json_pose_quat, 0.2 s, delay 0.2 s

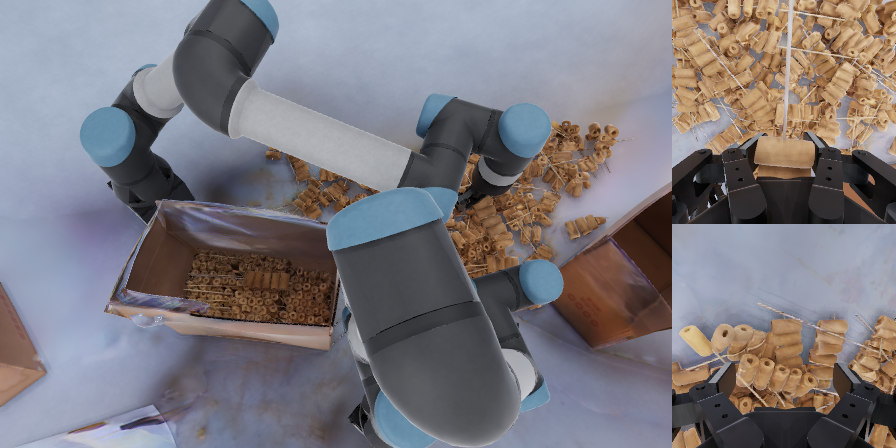R 299 -384 99, -2 22 -97, -49 85 20, 85. L 424 -270 275, 9 2 -100, 93 -36 8, 36. Camera -98 -337 1107, 31 28 -91, 67 -74 0
{"right": {"position": [0.299, -0.384, 0.099], "rotation": [0.019, -0.252, 0.961, 0.112], "gripper": 0.085}, "left": {"position": [0.424, -0.270, 0.275], "rotation": [0.017, 0.822, 0.567, 0.046], "gripper": 0.036}}

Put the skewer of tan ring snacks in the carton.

{"right": {"position": [0.276, -0.386, 0.079], "rotation": [-0.007, -0.213, 0.972, 0.095]}}
